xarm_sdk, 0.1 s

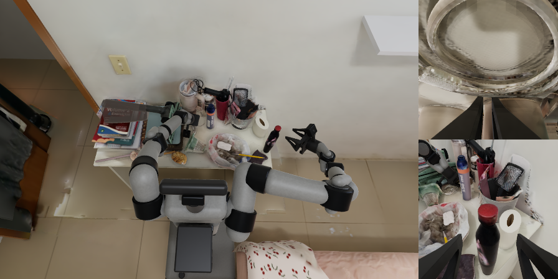R 373 -414 279, 64 71 -31, 74 -67 1, 55. L 602 71 13, 50 -14 -85, 23 97 -2, 8. Camera -176 -39 1235, 47 1 -88, 4 -100 1
right.set_servo_cartesian([372.7, -413.8, 278.8, 178.3, -72.1, 49.7])
right.set_gripper_position(520)
left.set_servo_cartesian([601.7, 71.3, 13.4, -178.9, 31.4, 167.1])
left.set_gripper_position(80)

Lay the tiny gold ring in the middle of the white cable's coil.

right.set_servo_cartesian([372.7, -414.0, 278.8, 178.3, -72.1, 49.7])
right.set_gripper_position(522)
left.set_servo_cartesian([601.9, 77.1, 23.0, -180.1, 31.6, 166.8])
left.set_gripper_position(61)
